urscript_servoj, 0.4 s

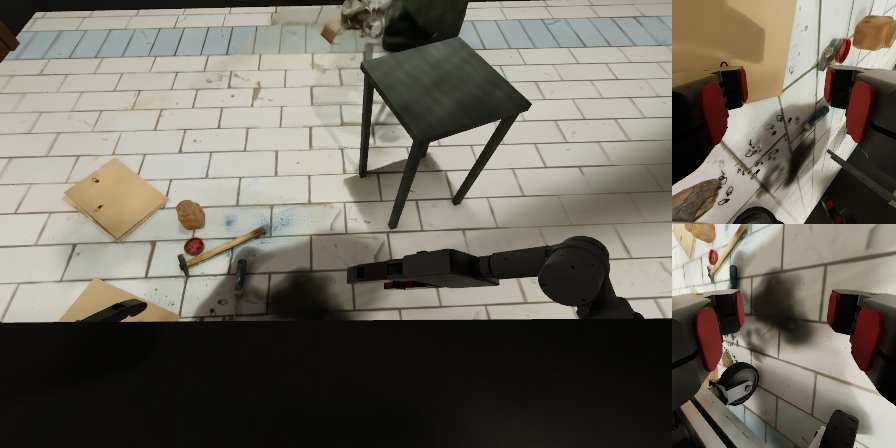R joints 99 -87 62 104 33 -79 -149, 427 -94 190, 21 61 -76, 8 -79 -61, 106. L joints -37 -57 70 -84 -122 41 6, 342 541 67, 63 -37 -68, 68 -16 71, 106. Torso joints 54. Base. Camera 136 -2 968, 51 0 -86, -1 -100 0
servoj([1.7261, -1.5233, 1.0856, 1.8198, 0.5766, -1.3824, -2.5943]) # right
rq_move(0) # right
servoj([-0.6518, -1.0022, 1.2299, -1.4670, -2.1248, 0.7190, 0.1070]) # left
rq_move(0) # left
set_torso([0.054])
set_base([0.000, 0.000, 0.0000])

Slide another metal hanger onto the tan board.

servoj([-0.5732, -1.0042, 1.2478, -1.6081, -2.0993, 0.6263, 0.0511]) # left
set_base([0.000, 0.000, 0.0003])
